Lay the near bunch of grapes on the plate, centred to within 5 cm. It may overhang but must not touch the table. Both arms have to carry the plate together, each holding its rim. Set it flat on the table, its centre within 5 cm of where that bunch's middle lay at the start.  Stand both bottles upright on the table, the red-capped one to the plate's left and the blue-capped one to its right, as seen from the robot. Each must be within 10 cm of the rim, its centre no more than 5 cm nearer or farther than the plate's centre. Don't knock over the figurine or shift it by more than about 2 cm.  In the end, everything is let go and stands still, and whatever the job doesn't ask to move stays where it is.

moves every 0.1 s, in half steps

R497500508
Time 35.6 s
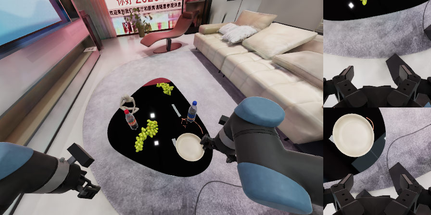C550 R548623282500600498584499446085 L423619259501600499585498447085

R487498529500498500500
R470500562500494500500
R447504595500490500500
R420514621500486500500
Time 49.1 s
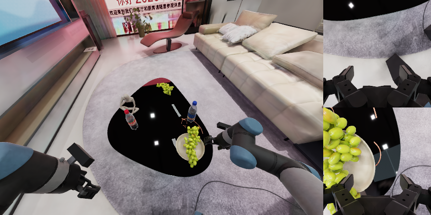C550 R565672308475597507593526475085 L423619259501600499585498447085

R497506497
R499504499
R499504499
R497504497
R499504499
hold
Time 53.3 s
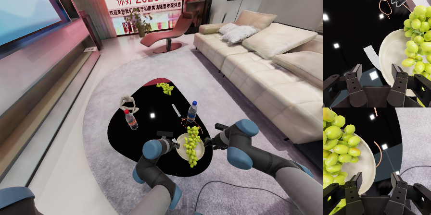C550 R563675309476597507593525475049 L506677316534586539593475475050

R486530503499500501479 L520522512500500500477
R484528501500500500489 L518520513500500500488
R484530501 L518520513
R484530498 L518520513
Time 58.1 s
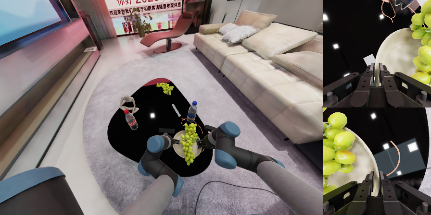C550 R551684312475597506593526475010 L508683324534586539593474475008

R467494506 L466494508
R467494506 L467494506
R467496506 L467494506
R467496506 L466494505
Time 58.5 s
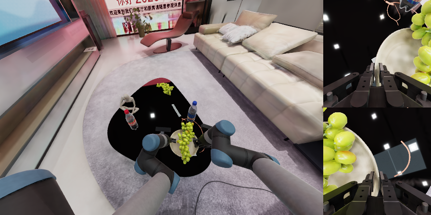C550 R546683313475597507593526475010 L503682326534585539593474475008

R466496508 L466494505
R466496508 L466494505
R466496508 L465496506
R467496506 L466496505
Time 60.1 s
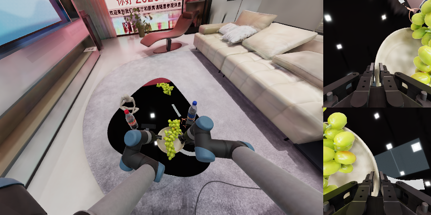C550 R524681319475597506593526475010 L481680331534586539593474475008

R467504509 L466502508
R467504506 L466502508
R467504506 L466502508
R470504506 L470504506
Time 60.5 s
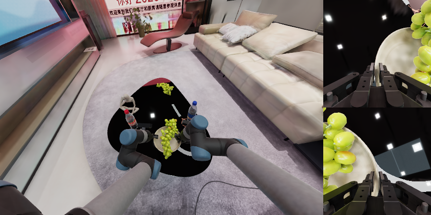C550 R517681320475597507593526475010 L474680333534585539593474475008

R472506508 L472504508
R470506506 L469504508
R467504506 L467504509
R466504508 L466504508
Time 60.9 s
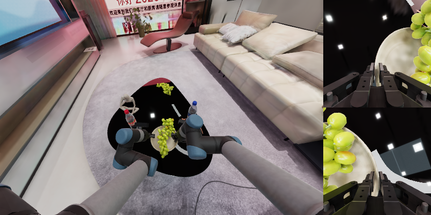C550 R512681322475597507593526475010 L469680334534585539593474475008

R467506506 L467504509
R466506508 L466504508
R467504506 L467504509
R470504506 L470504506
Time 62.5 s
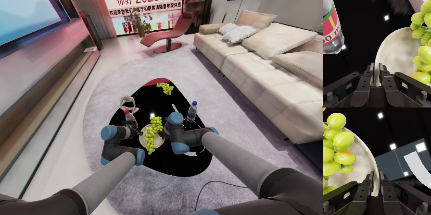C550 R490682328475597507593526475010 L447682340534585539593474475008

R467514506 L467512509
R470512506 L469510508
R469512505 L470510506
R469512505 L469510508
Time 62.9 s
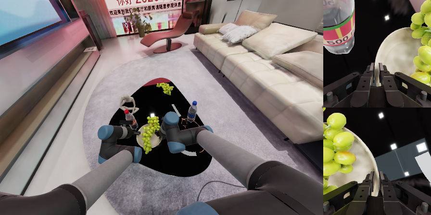C550 R484683329475597507593526475010 L441683341534585539593474475008

R467514506 L467512509
R469514505 L469512508
R473520504 L473518507
R477524502 L477522505
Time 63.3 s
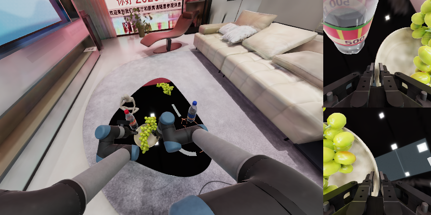C550 R479685331475597507593526475010 L436685343534586539593474475008

R487528501 L486526503
R493528498 L493526501
R499526499 L500522500
R499524496 L499522499
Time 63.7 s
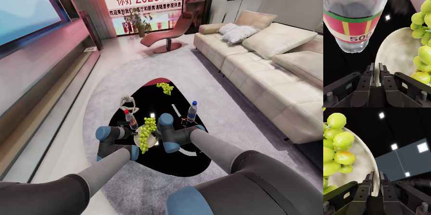C550 R478689331475597507593526475010 L435688343534585539593474475008

R499516496 L499514499
R499512496 L500510497
R499508496499500499523 L500506497500500500525
R499508496499500499523 L500506497500500500525
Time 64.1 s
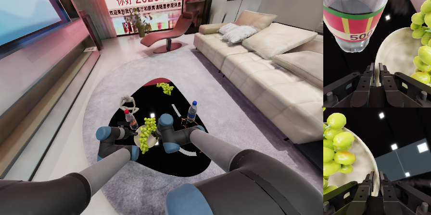C550 R478690331475597507593526475014 L435689343534585540593474475013

R499508496500500500523 L500506497500500500525
R499508496499500501514 L500506497499500499515
R502500496 L499500496
R503492497 L497494494
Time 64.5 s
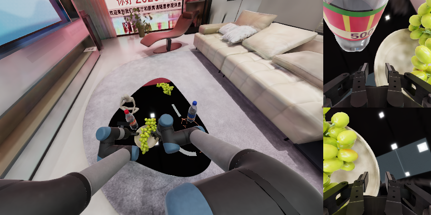C550 R478690331475597506593526475033 L435690343534585539593474475033

R504484499 L495486491
R504478499 L493482490
R507472499 L492478489
R507470499 L492476489
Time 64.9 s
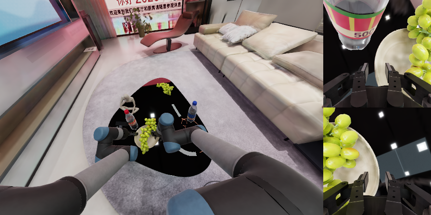C550 R479687330475597506593526475033 L433687342534585539593474476033

R507470499 L492474489
R506470500 L490474487
R506470500 L490474487
R507468502 L490474487
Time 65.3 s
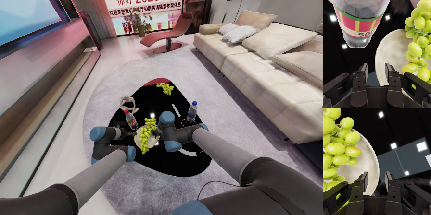C550 R480683330475597506593525475033 L431683340534585539593474476033

R506478500 L496482493
R501486501 L499490496
R499494501
R499494501
R500496500
R500496500
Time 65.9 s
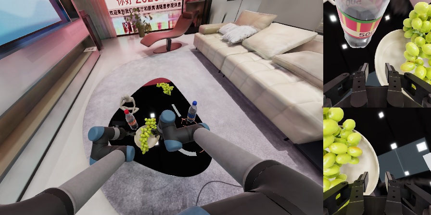C550 R481681330475597506593526475033 L431681339534585539593474475033

R500496500
hold
hold
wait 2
L490442521520502503500
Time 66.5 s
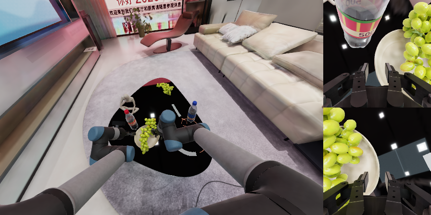C550 R481680330475597506593526475033 L431680339534585540593474475033

L465308553561506511500
L442178564599508519500
L455252540573506516500
L467324512551502512500
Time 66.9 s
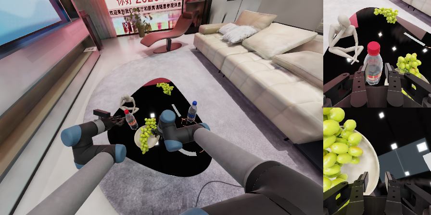C550 R481680330475597506593526475033 L424638347530563572593496464033

L486436503518500505500
L489446503517500503500
hold
hold
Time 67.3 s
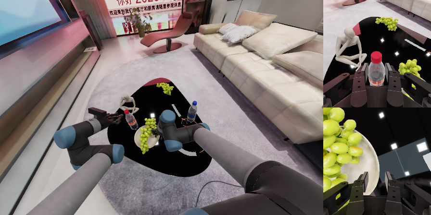C550 R481680330475597506593526475033 L422631347529557576593500464033

hold
R532474536507502493500
R615404614524508479500
R731306692543516461500
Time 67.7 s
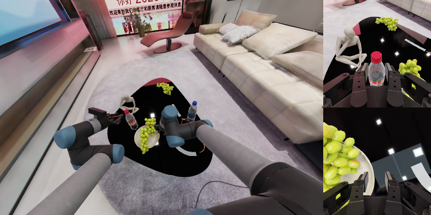C550 R492671341482597515594521474033 L422631348529557576593500464033

R689340648535512470500
R728308628533516463500
R734300594529518461500
R708320581525518465500
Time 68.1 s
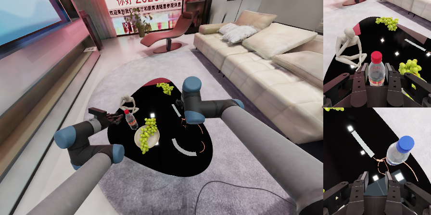C550 R535635365508593536594505467033 L422631348529557576593500464033

R622390532513510479500
R541462508503504492500
R532468508503502494500
hold
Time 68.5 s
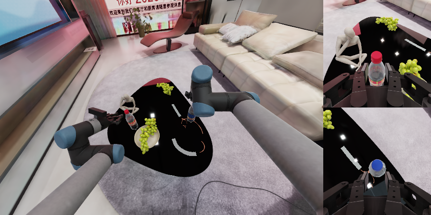C550 R545626367515591539593500464033 L422631348529557576593500464033

hold
hold
hold
hold
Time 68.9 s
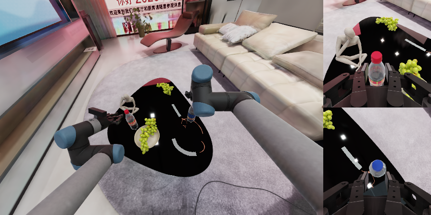C550 R545626367515591539594500465033 L422631348529557577593500464033

hold
hold
R503512506500500500529 L504506507500500500529
R504522510500500500529 L507512516500500500529
R507530513500500500529 L509518521500500500529
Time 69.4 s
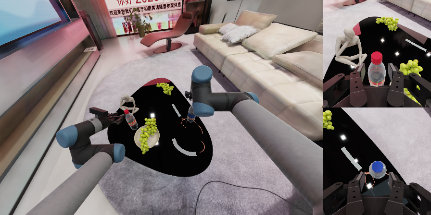C550 R545627369515591540594500465052 L423632349529557577593500464050

R505530511500500500517 L509518521500500500517
R507532510 L509518521500500500506
R505532511 L509518521
R507534510 L511518523
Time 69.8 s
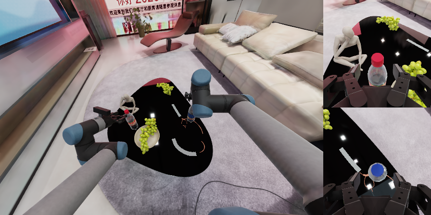C550 R546631371515590540594500465062 L423635353529557577594500465062

R505534511 L512518521
R507534510 L514516523
R505532511 L512518521
R505532509 L512516521
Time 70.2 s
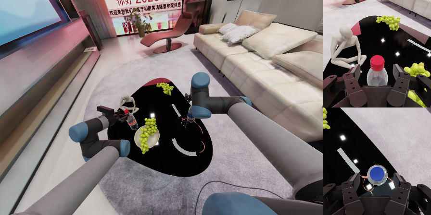C550 R547637373515590540594500465062 L425639357529557577594500465062

R504532510 L511516520
R504524507 L510510516
R504522507 L508510514
R504520504 L510510513
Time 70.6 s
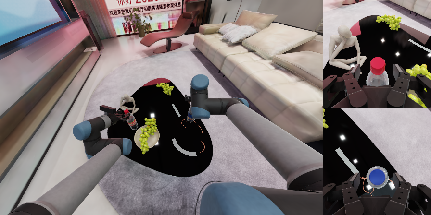C550 R548641375515591540594500465062 L426641360529557577594500465062

R504520504 L508510511
R504520504 L508510511
R504520504 L507510510
R503516503 L507508507
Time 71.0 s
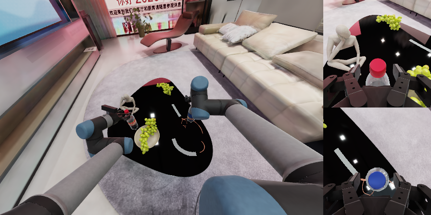C550 R548643376515590540594500465062 L427642362529557577594500465062

R501510501499500501460 L506504503499500499460
R501506499499500501460 L504500502499500499460
R501504499500500500460 L504500502500500500460
R501502499500500500460 L503498500499502501460
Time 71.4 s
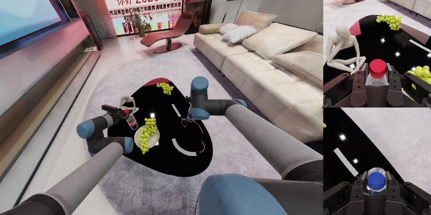C550 R548644376515591540594500465031 L427642362529557577594500465030

R500500500500500500469 L504500499499502501467
R499500499500500500470 L501500499499500499472
R500500500500500500471 L501498499500500500472
R500498500500500500471 L501498499500500500472
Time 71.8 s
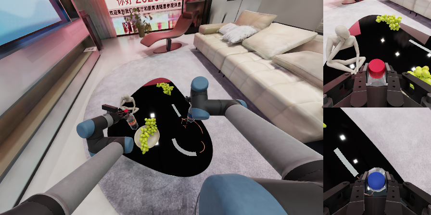C550 R548644376515591540593500465030 L427642362529558576593500464028

R500486500 L501488499
R500474500 L501474499
R500464500 L501464499
R500464500 L500464500
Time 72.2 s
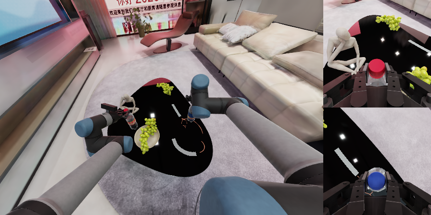C550 R548641375515591539594500465029 L428640362529558576593500464028

R500472500 L501474501
R500482503 L501484501
R500488503 L501490501
R500490503 L500490500
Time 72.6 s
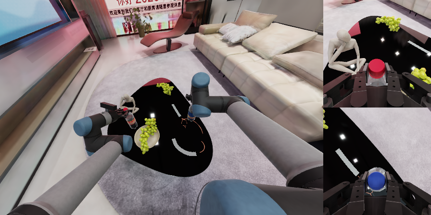C550 R548639375515591539594500465029 L428638362529558576593500464028

R500492500 L500490500
R500492500 L500494500
R500494500
R501496501
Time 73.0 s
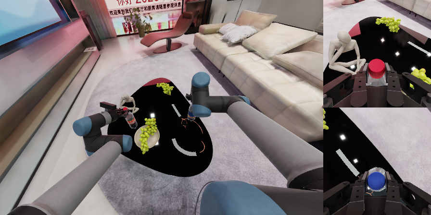C550 R548638375515591539594500465029 L428637362529558576593500464028

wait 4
L492498483
L473496440
L453496387
L444500349
